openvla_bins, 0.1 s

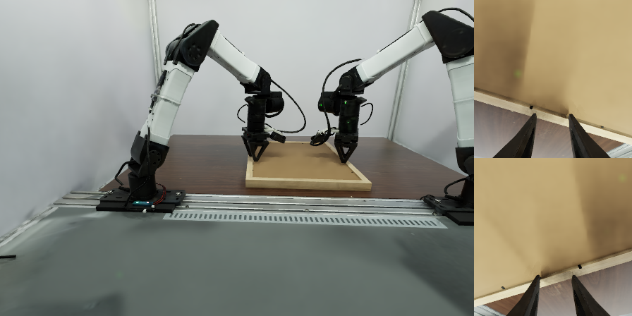R 361 -4 844, 5 94 35, 43 -34 84, 44. L 58 -9 861, -4 94 35, 28 34 -90, 47. Camera 303, 0 -95 -31

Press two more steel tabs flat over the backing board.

128 128 128 128 128 128 117 128 128 128 128 128 128 127
